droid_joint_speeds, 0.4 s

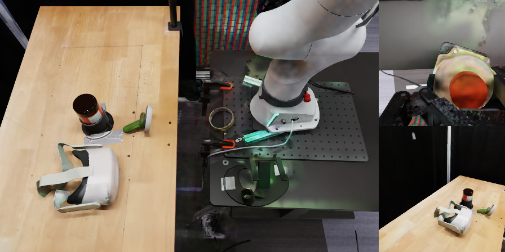R joints -90 -20 -1 -167 1 137 -3, -7 -283 125, 0 19 -98, 100 1 0, 76. Camera 232 507 860, 4 -45 -89, -100 -7 0

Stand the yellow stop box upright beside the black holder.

[0.07, -0.02, 0.06, -0.02, 0.02, 0.00, -0.02, 0.59]
